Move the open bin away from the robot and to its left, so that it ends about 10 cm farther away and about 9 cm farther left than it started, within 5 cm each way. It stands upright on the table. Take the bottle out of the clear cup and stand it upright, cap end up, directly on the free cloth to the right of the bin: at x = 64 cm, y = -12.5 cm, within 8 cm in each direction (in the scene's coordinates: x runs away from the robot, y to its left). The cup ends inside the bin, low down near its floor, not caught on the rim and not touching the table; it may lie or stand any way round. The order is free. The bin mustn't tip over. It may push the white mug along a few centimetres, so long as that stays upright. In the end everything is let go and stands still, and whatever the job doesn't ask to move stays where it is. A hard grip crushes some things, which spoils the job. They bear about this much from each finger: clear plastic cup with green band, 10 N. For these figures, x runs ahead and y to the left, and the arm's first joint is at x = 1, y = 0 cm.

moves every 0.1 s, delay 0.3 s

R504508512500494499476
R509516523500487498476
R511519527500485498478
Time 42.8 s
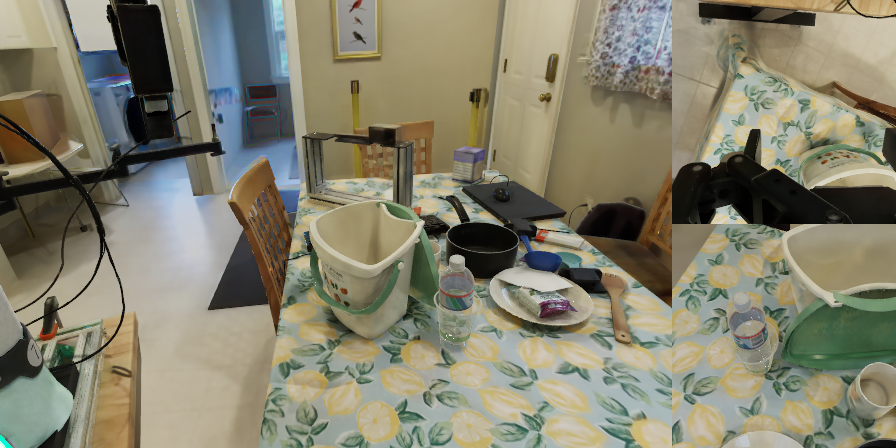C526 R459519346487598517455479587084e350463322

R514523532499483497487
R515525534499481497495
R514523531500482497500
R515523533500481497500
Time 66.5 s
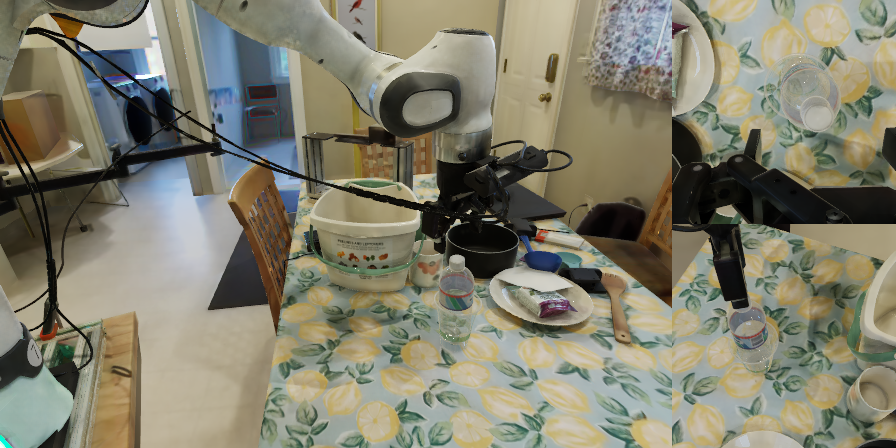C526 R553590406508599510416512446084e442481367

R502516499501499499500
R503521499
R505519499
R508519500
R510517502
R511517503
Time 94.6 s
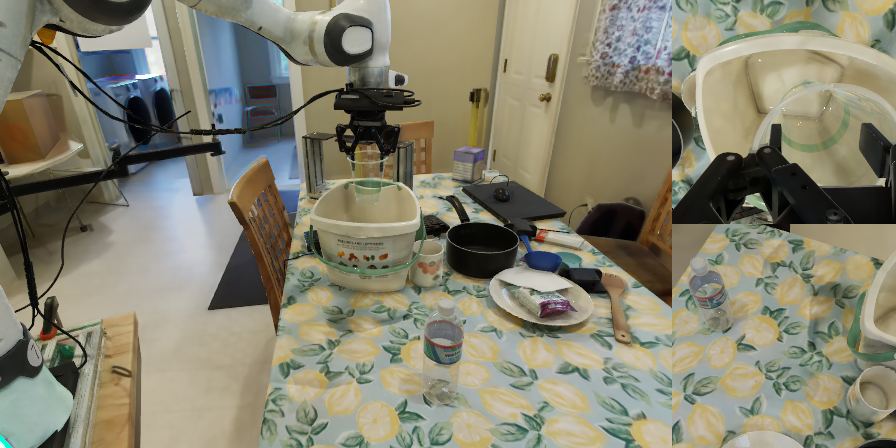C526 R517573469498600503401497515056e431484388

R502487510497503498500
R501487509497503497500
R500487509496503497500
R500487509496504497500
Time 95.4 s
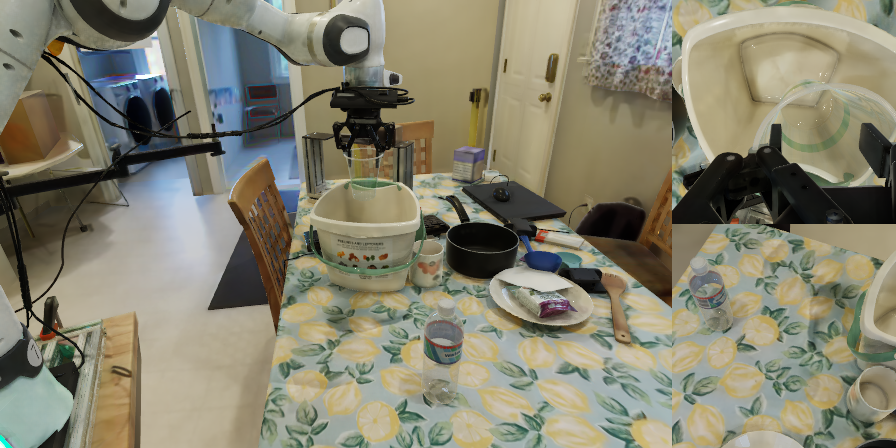C526 R515573475498600503401497515056e431487391

R503486500497503497500
R503486499497503498500
R502488500497503498500
R501492500498502498500
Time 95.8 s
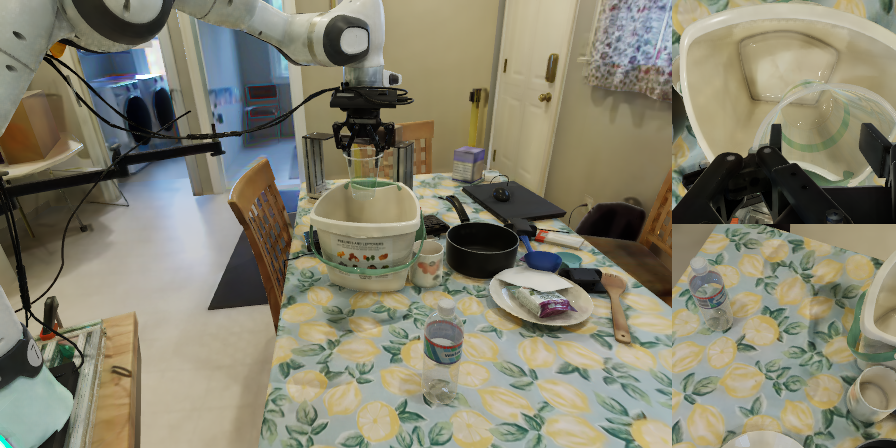C526 R516573476498600502401497515056e431488392

R501497500
hold
R501502498
R501502498
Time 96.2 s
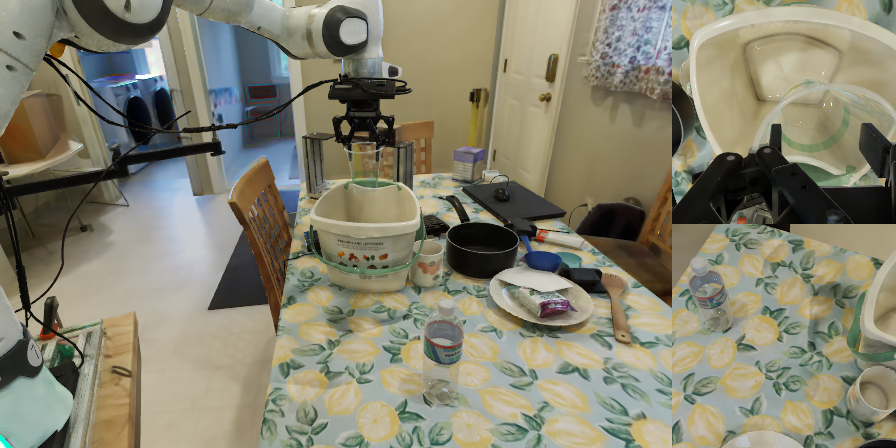C526 R516569476500600501402499518056e431488392

hold
hold
hold
hold
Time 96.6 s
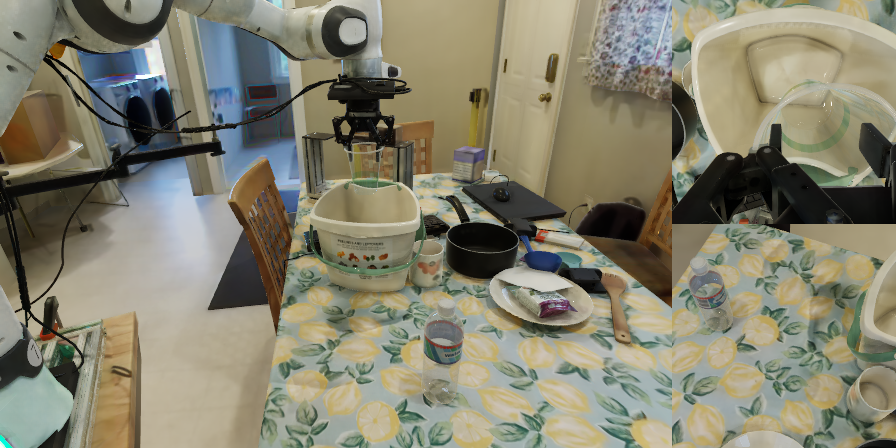C526 R516570475500600500402500518056e431488393

R500513500
R500526500
R500540500
R501549500
R501550501501501500500
R500549501
R500548502
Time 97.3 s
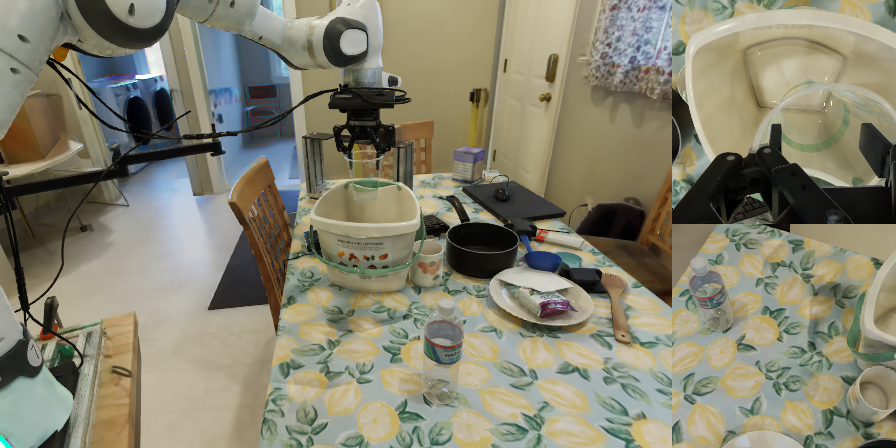C526 R516578475500600498402500518056e432491394

R500545502
R499546503
R499546503503500500500
R499545504503500500500
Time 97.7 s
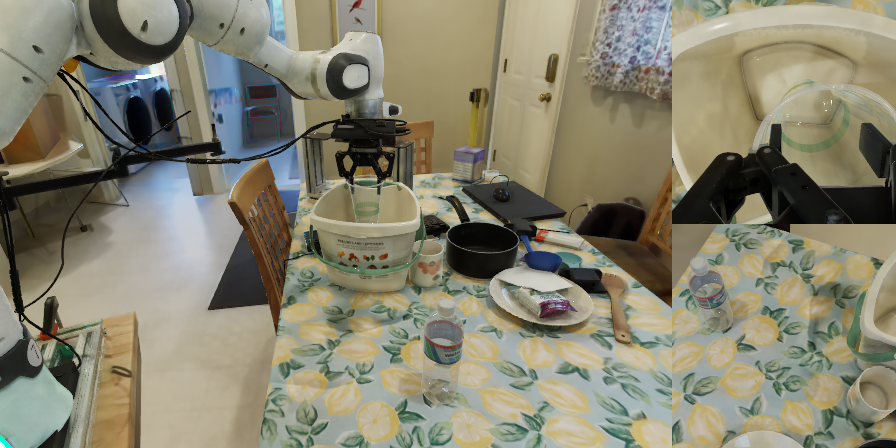C526 R517592474500600497402500518056e433495395

R498546504503500500500
R498547504503501500500
R498546504504501501500
R499542504504501501500
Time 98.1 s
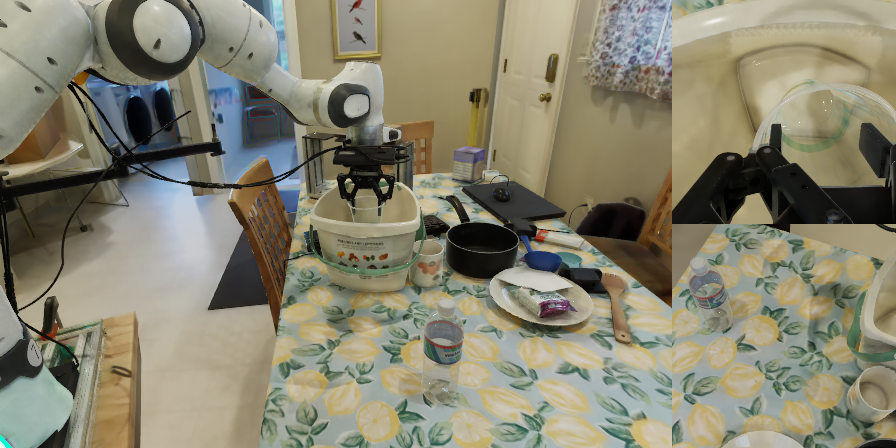C526 R517606474500600497402501518056e435500398

R499535505504501501500
R500528506504501501500
R501522507504501501500
R502516507504501501500
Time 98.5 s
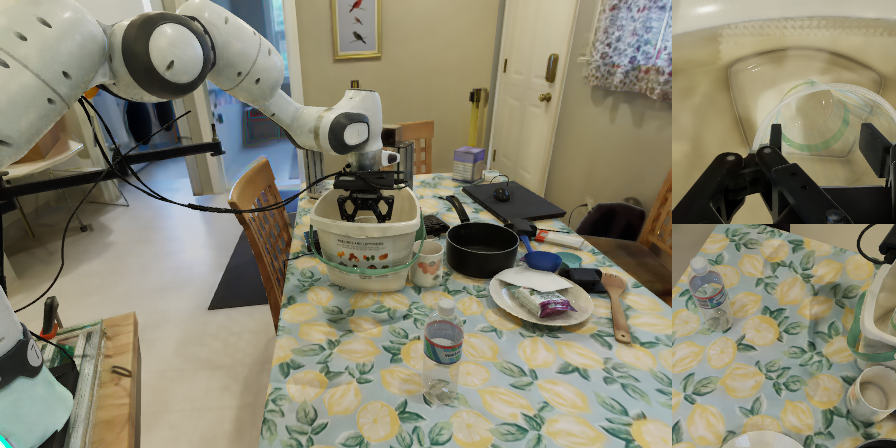C526 R516619474501600496402501518056e437506400

R502513508504501501500
R502511507505501501500
R502511507505502501500
R502511507505502501500
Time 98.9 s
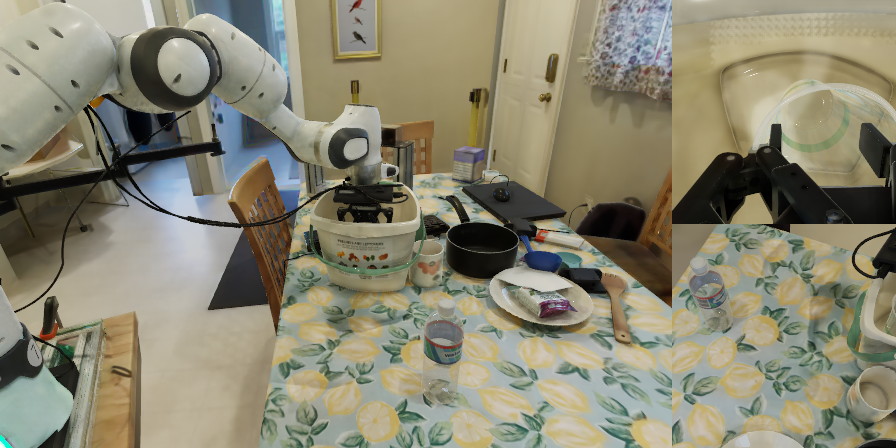C526 R516626473501600496402501517056e437510401

R502508507504502501500
R502508507504502501500
R502507507504502501500
R502506507504501501500
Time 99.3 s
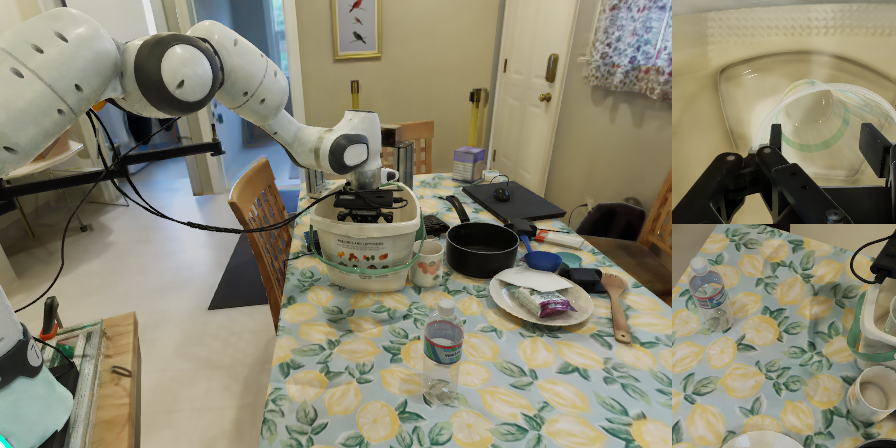C526 R516629473501600496402501517056e438512401

R502504507504501501500
R502503507505502501487
R502502507505502501487
R501501506504502501489
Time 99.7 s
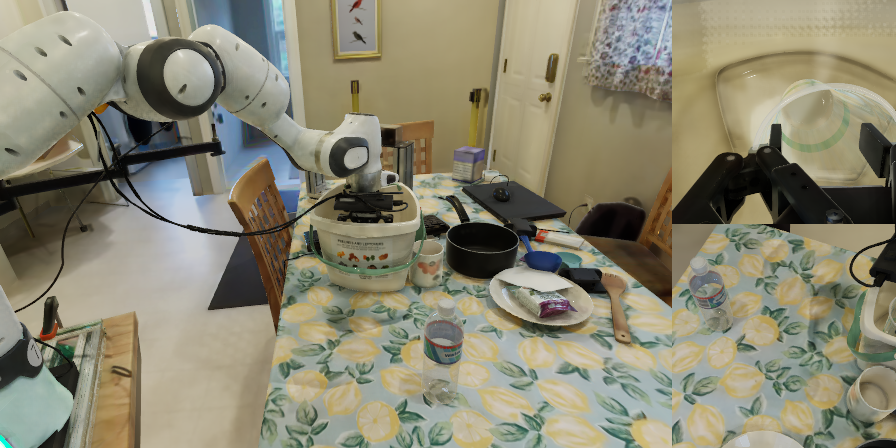C526 R516631473501600496402501517056e438513401

R501501506504502501500
R501501504503501501500
R500500500500500500500
R500500500500500500500
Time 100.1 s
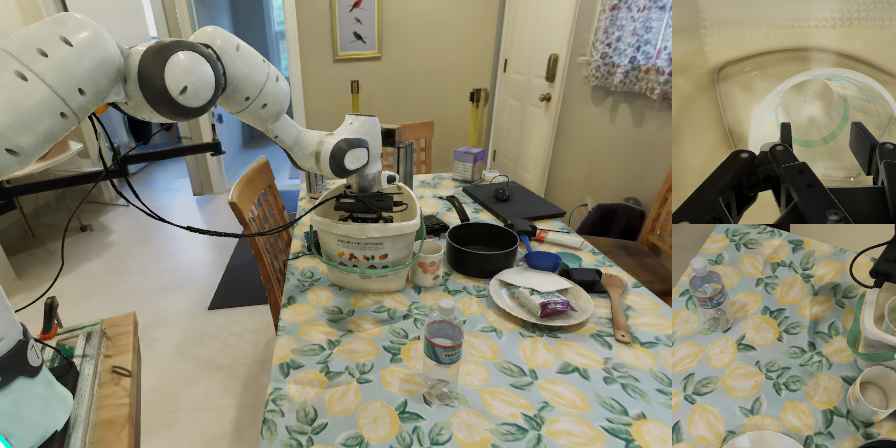C526 R516631474501600498402501518043e438513401

hold
hold
R500482500
R500465500
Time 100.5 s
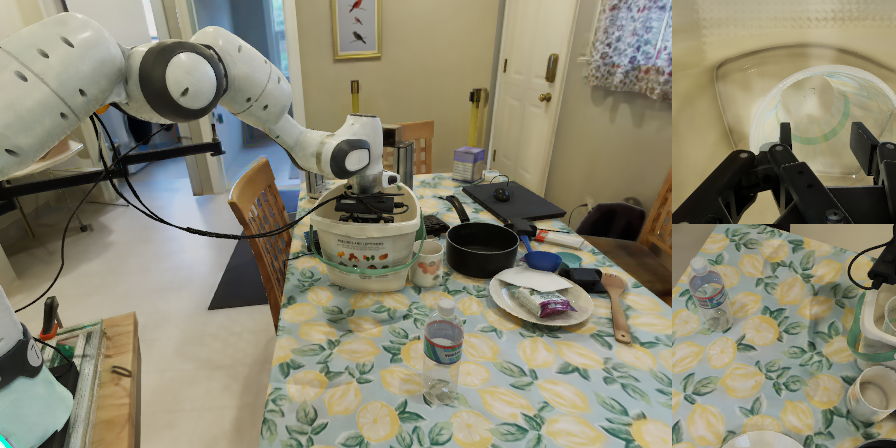C526 R516631475500600499402500519044e439513401

R499443499
R496426496
R493415493
R490413490497500502500
R489415487496500502540
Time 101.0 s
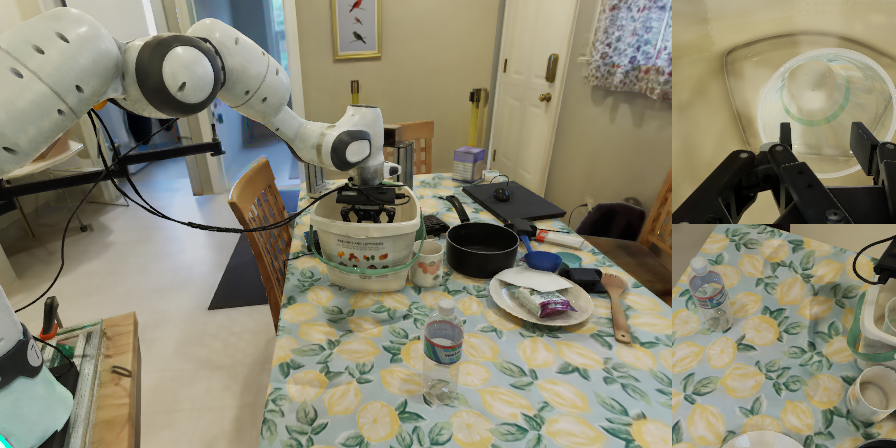C526 R518624477502600501402502519044e438510400

R488418486496500501540
R489427486496500501538
R490434486496500501530
R492457486495500500521
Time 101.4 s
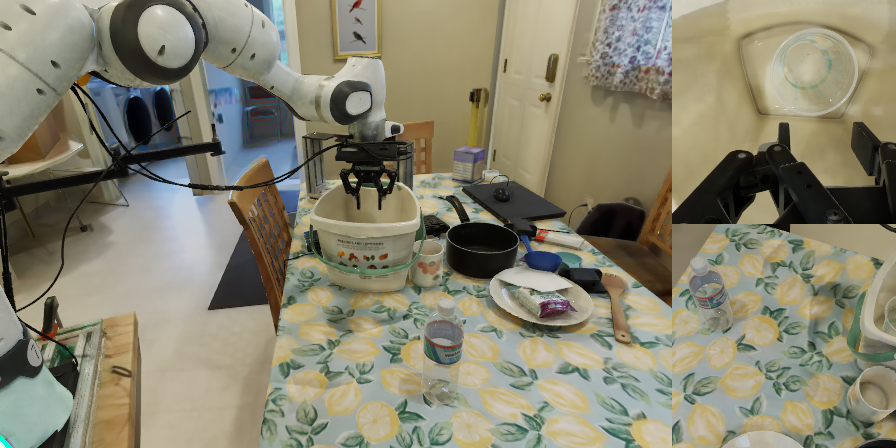C526 R519598478501600502402501519050e436499397

R494477488495500500514
R495492488495500500506
R495499489495500500500
R496499490496500500500
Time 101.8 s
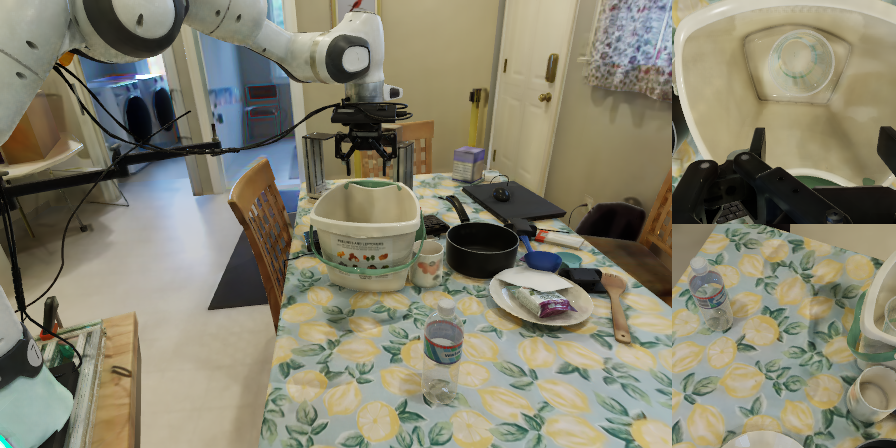C526 R517580478500600503402500519081e433492394

R496499490496500500500
R496499492497500500500
R496498494
R497498496
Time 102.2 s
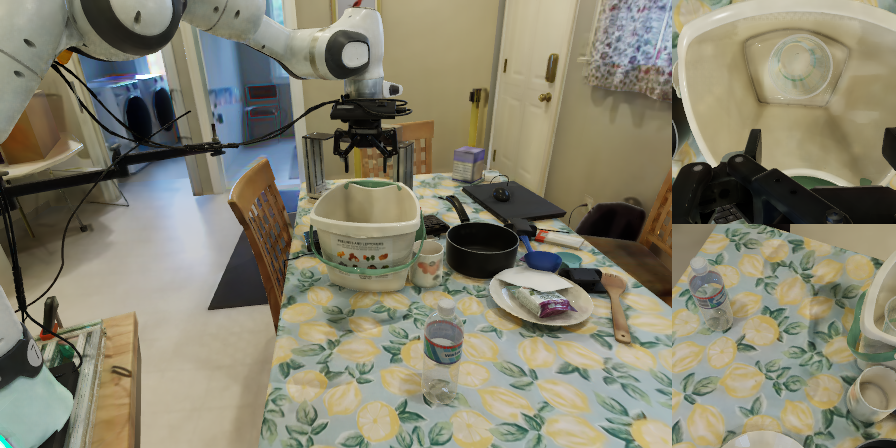C526 R517579476500600501402500519083e433491393

R497497497
R498497498
R498497498
R499498499
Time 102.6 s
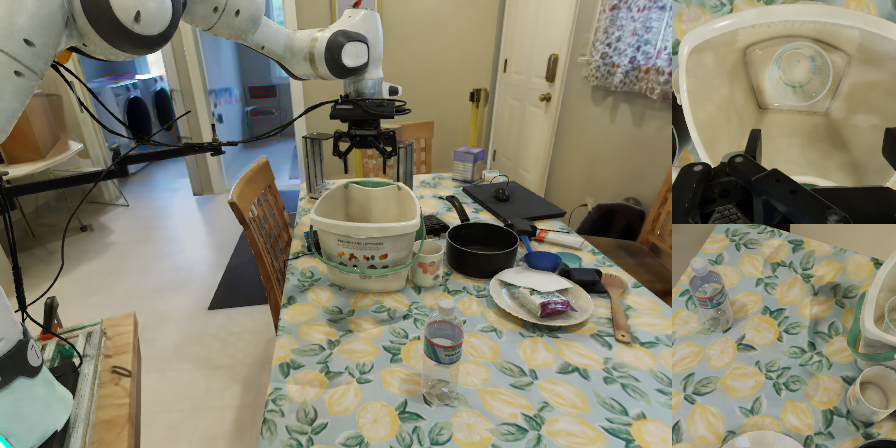C526 R517580475500600499402500519083e432491393

hold
hold
hold
hold
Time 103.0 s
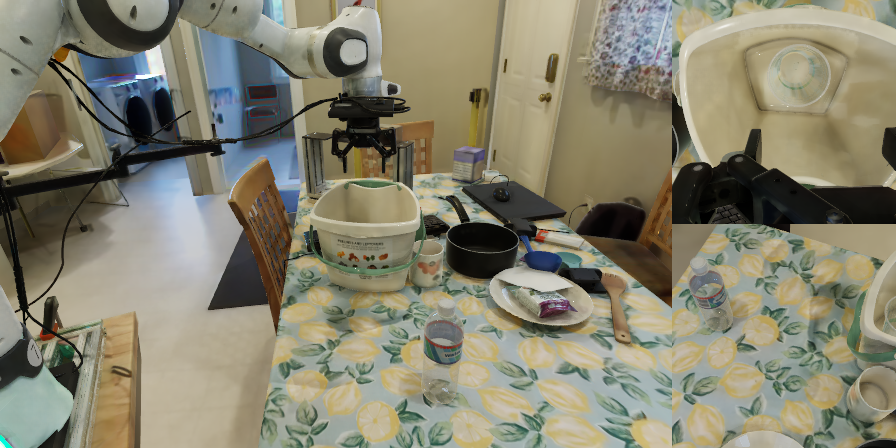C526 R516579475500600499402500519083e432490393

hold
hold
hold
hold
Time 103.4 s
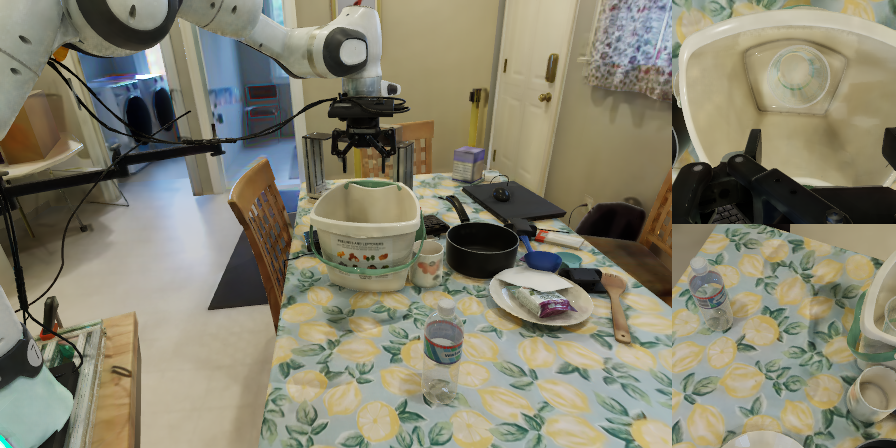C526 R516579475500600499402500519083e432490393

hold
hold
hold
hold
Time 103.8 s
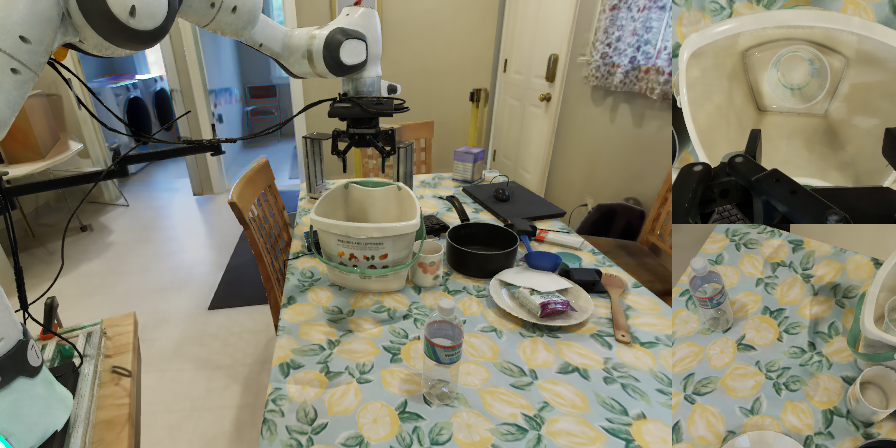C526 R516579475500600499402500519083e432490393

hold
hold
hold
hold
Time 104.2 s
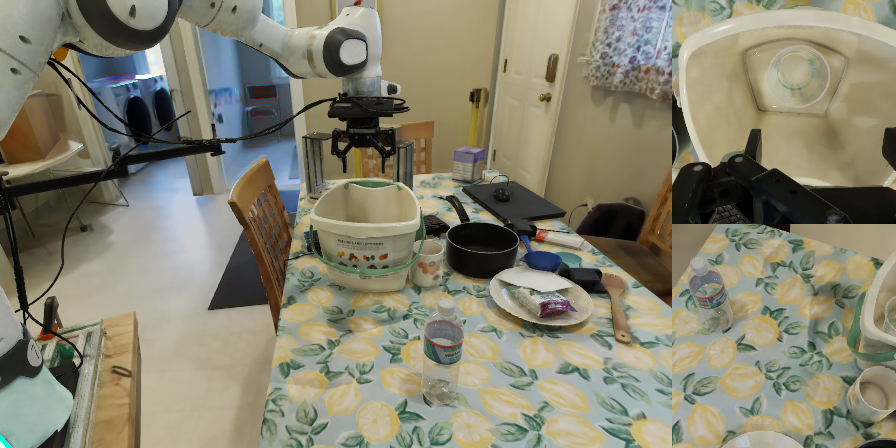C526 R516579475500600499402500519083e432490393

done
